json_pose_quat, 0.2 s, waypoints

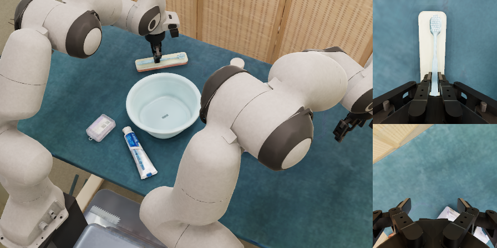R 521 -520 204, 0 0 -100, -87 49 0, 85. L 672 196 47, -1 -1 -100, -79 -61 2, 10. Camera -314 -382 1256, 51 24 -82, 42 -91 0
{"right": {"position": [0.521, -0.520, 0.204], "rotation": [0.000, -0.505, 0.863, -0.001], "gripper": 0.085}, "left": {"position": [0.672, 0.196, 0.047], "rotation": [0.007, 0.897, -0.443, -0.004], "gripper": 0.010}}

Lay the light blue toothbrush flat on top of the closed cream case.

{"right": {"rotation": [0.001, -0.505, 0.863, -0.001]}, "left": {"position": [0.677, 0.196, 0.045], "rotation": [0.001, 0.899, -0.437, -0.001], "gripper": 0.000}}
